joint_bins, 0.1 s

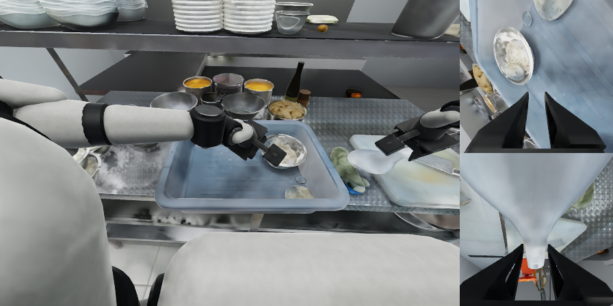R joints -79 91 -81 -106 -20 2 -64, 403 -468 167, 14 -32 -94, 98 21 7, 42. L joints -66 53 -78 -135 -21 29 -45, 426 -22 148, 37 -38 -85, -60 60 -53, 27. Torso joints 629. Base. Camera 64 60 506, 70 0 -72, 1 -100 1

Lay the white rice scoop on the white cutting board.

135 127 131 143 132 128 130 0 129 115 128 135 125 130 128 80 128 128 128 128
